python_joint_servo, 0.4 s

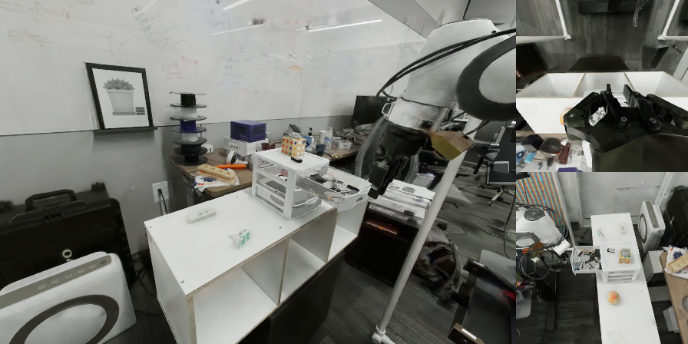R joints 13 -9 -16 -158 -11 158 9, 427 -7 463, 14 -2 -99, 2 100 -2, 33. Camera 267 523 687, 70 -60 -38, -63 -77 6
arm.servo_j([0.235, -0.153, -0.276, -2.751, -0.194, 2.751, 0.154])
arm.gripper.move(0.033)

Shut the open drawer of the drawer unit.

arm.servo_j([0.280, -0.004, -0.293, -2.633, -0.041, 2.781, 0.014])
arm.gripper.move(0.032)
